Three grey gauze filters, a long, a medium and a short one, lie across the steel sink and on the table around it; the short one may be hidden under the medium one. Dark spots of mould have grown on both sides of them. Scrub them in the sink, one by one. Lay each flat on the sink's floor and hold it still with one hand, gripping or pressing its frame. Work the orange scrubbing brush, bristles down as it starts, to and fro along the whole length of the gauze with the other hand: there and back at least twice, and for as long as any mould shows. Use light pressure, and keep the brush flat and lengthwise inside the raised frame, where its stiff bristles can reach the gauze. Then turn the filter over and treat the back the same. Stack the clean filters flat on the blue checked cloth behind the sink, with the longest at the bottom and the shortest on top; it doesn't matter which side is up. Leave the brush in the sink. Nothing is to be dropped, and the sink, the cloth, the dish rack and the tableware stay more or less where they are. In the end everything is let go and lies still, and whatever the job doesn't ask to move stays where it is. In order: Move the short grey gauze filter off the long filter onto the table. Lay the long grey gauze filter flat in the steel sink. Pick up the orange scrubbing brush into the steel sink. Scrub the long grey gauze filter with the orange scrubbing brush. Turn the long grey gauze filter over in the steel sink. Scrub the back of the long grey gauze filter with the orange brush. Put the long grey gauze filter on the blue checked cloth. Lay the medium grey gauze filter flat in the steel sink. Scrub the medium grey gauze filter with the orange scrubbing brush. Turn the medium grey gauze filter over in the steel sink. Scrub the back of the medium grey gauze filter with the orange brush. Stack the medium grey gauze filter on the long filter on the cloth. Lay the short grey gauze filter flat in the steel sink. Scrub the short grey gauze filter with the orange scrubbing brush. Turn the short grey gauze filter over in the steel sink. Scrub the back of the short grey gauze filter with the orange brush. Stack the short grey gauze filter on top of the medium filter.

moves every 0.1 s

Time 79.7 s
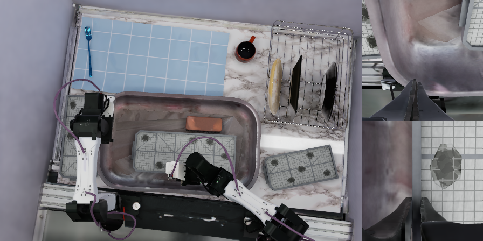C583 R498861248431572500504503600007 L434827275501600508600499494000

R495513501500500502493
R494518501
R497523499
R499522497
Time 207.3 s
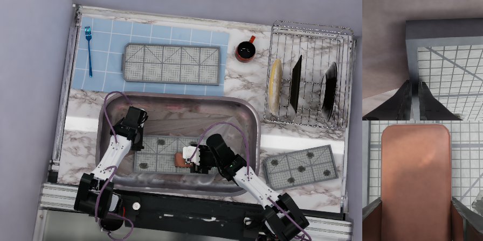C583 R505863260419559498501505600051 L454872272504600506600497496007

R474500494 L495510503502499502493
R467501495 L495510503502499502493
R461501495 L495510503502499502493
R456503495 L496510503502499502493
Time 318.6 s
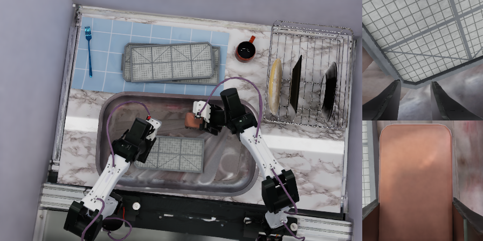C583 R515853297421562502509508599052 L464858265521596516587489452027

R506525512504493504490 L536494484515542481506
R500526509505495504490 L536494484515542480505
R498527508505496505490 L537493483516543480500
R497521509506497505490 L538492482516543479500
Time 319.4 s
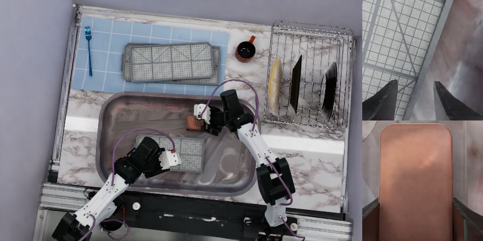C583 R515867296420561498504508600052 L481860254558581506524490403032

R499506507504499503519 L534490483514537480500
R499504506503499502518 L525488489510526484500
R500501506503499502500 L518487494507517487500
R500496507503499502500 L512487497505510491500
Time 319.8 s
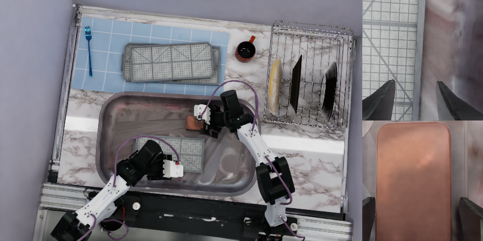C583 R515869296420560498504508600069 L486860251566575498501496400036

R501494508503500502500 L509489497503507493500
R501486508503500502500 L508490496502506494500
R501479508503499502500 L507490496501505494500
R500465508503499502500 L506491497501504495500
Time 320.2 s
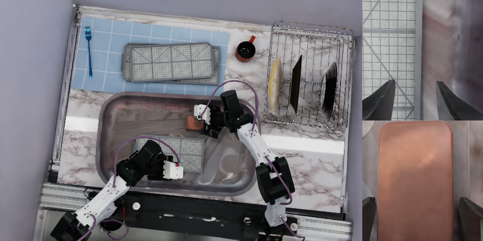C583 R515868296421561498504509599069 L487859251568573497497498400036

R500451509504499503500 L505493498501502496500
R499442510505499503500 L503496499
R500439508506500503500 L502498500
R500449506506499503500
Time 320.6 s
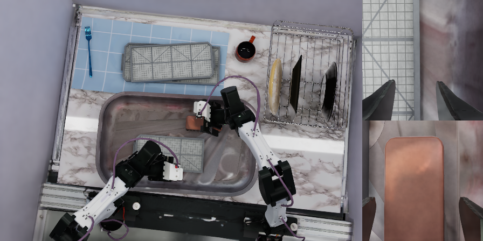C583 R515859297420561498504509600069 L488857251571571496495499400036

R502463504505500503500
R503475504504500502500
R502480505503500502500
R501480506504500502500
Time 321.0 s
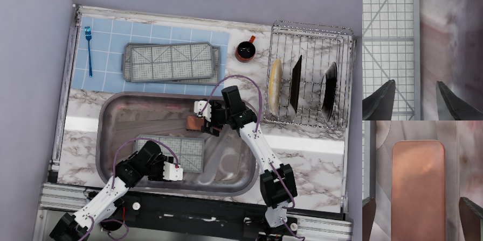C583 R515856297421561497504509599069 L488857251571571496495499400036

R501480507505500503500
R500480507505500503500
R499483505505499503500
R499488504503499502500
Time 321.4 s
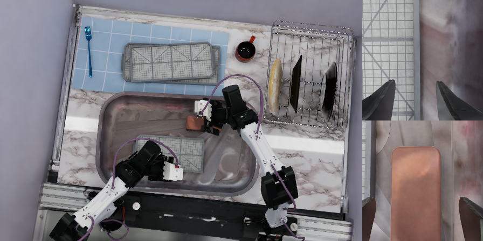C583 R515852298419559499503506600069 L488857251571571496495499400036

R500495503
R502501501
R502504500
R502505500
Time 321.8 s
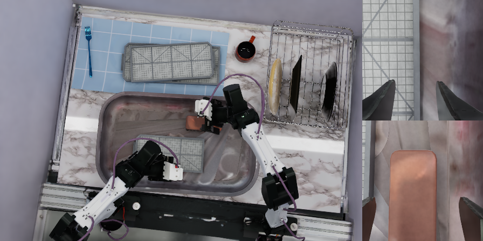C583 R515850298419558499503505600069 L488857251571571496495499400036

R501505500
R500504500
R500504500
R500504500
R500504500
R500504500
R500504500
R500504500
R500503500
R500503500
R500503500
R500503500
R500502500
hold
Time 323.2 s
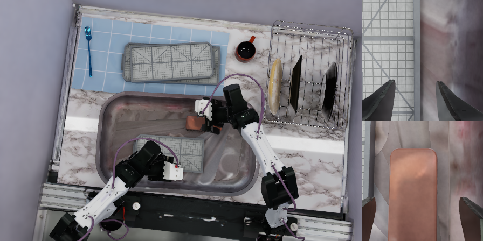C583 R515851298419559499503505600069 L488858251570571496496499400036

hold
hold
L498509500
L496517500500501500500
L495525499
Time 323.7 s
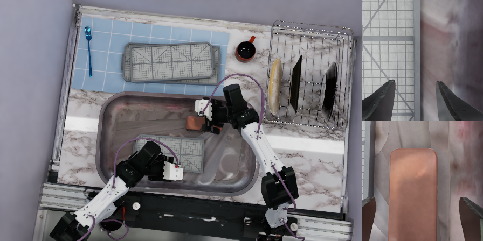C583 R515851298419559499503506600069 L488860250570571496496498400036

L496526499
L499519501
L501513503502502498500
L502510504503502497500
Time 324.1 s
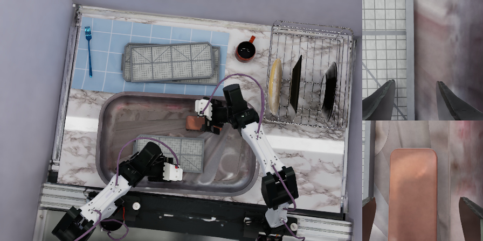C583 R515851298419559499503506600069 L487866250569572495495497400036

L501510503502501498500
L500508502
L499508502
L499508501
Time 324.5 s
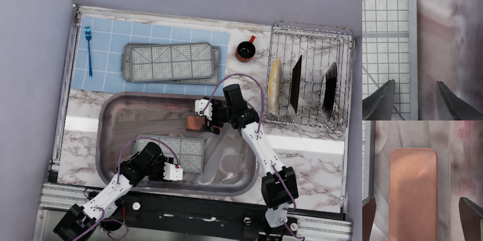C583 R515851298419559499503506600069 L488869250570572495495498400036

L498511500
L498510500
L499507501
L497506499
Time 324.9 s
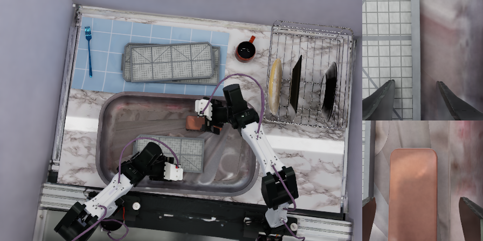C583 R515851298419559499503506600069 L488870251571571496495500400036

L496506498
L495506497
L495506497
L495506497
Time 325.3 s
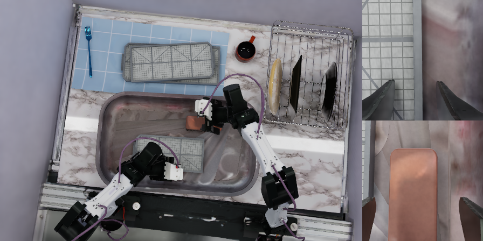C583 R515851298419559499503506600069 L489870251571570496495500400036

L494506497
L495506496
L495506496
L495506497
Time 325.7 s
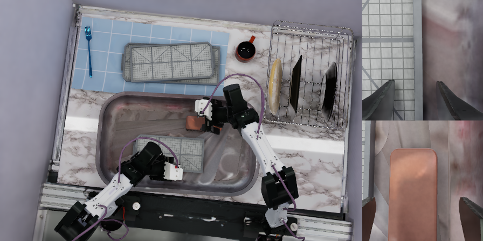C583 R515851298419559499503506600069 L489870251572570496494500400036

L494506496
R511496495500503499500 L494506496499501502463
R523492490500506498500 L494506496498501502463
R542484481500510496500 L494506495498500502476
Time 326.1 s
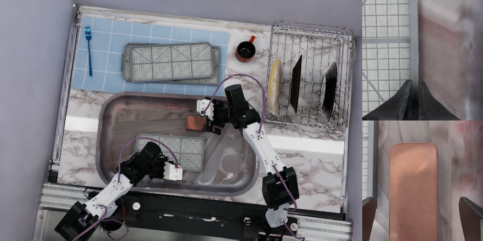C583 R518851297419559500505507600069 L489870251572569497494501400006

R556475474500514495500 L494506495497500503494
R564467471501516493500 L494506495498500503494
R567468470501517492500 L494506495498500503494
R568476467498517491500 L494506495497500503494
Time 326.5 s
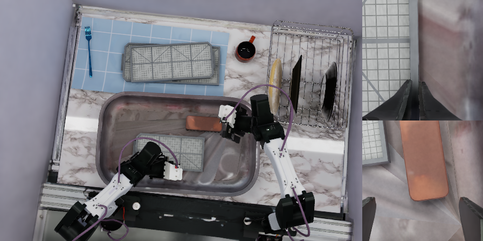C583 R537839292422561514521503598069 L489870251572569497494501400006

R569484463495517490500 L494506495498500503494
R568488462494517489500 L494490495498500503494
R567488461494516489500 L494474495498500503494
R557491463494513490500 L494452495498500503494
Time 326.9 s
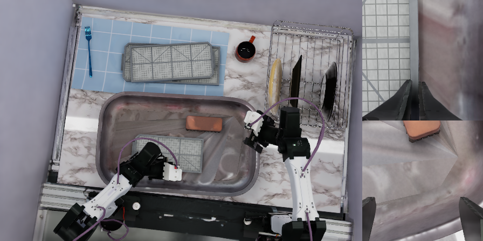C583 R555832286429565526537503593069 L488870250571570495494500400006

R548495466494510491500 L498431499
R528502474495505493500 L501419505
R514505482496502495500 L499419505
R505505488498500496500 L496433511499499502494
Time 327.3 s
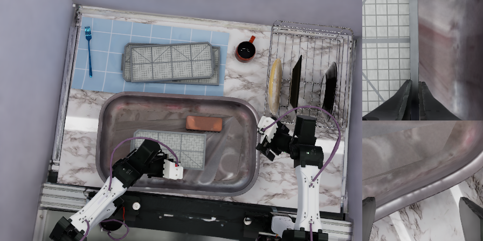C583 R566830279434569530546505589069 L489846253572570497494502400006

R503504491499500496500 L495443518499498502494
R503504493499500496500 L498460537500497502494
R503504493499500496500 L501470551502497501494
R502504494 L505479567505497499494
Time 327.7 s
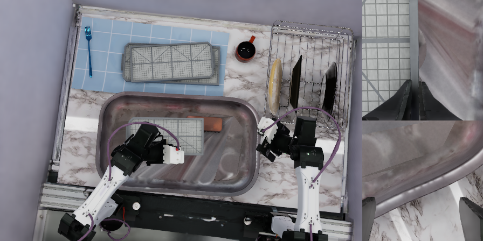C583 R567829279436571530546504589069 L488836267568573502502501400007

R501504495 L508482576508498498494
R501504497 L511482582510498496494
R500503499 L514481586512498495494
L515480589513498494494
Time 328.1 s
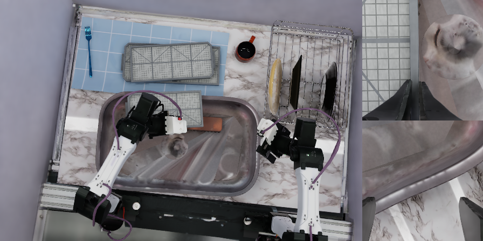C583 R568830278437572530546504589069 L488838291566575507508503400007

L516478591514498494494
L515477593515497495494
L514477593515497495494
L513478589514496496493
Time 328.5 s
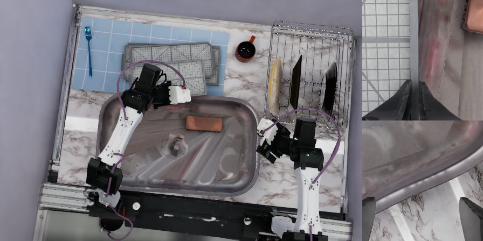C583 R568830278437572529546504589069 L491837319566573517512511401007

L511480585513496497493
L507485566509496497493
L503490547504497498493
L500500523496498498493
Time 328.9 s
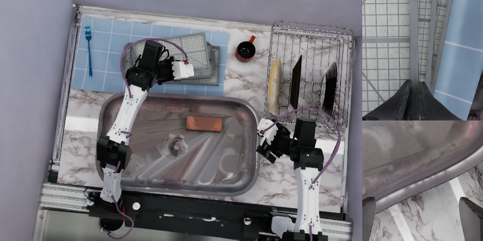C583 R568830278437572529546504589069 L494839341567570524516517403007

L500507511490499497494
L500514501485499496493
L502517496482500494494
L503507493486500494493
